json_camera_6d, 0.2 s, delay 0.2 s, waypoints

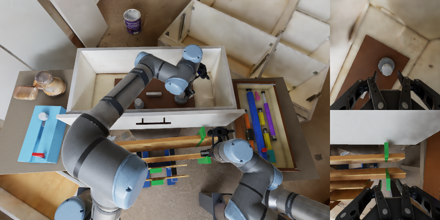R 222 208 822, -3 27 96, 100 -7 5, 52. L 97 -100 923, -3 37 93, 50 81 -31, 66. Camera 1476, 2 -37 -93
{"right": {"position": [0.222, 0.208, 0.822], "rotation": [-0.083, -0.960, 0.266, 0.996, -0.071, 0.053], "gripper": 0.052}, "left": {"position": [0.097, -0.100, 0.923], "rotation": [0.864, -0.459, 0.208, 0.503, 0.808, -0.306], "gripper": 0.066}}

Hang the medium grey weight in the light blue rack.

{"right": {"position": [0.222, 0.208, 0.822], "rotation": [-0.078, -0.962, 0.261, 0.996, -0.067, 0.052], "gripper": 0.052}, "left": {"position": [0.096, -0.091, 0.945], "rotation": [0.863, -0.459, 0.210, 0.504, 0.808, -0.306], "gripper": 0.066}}
